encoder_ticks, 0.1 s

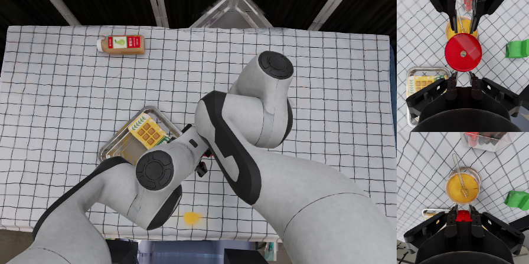R joints 1 15 10 -125 14 132 -3, 508 -113 129, -16 20 -97, -67 -75 -4, 30. L joints -28 7 -6 -149 -9 170 -30, 417 -30 109, 19 -18 -97, -66 -75 1, 30. Camera 347 -50 911, 17 1 -99, 7 -100 0
2060,2220,2162,623,2210,3549,2013,30,1726,2130,1980,358,1947,3984,1711,30

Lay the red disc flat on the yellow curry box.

2093,2248,2181,655,2210,3517,2071,30,1772,2076,1957,312,1844,4001,1842,30
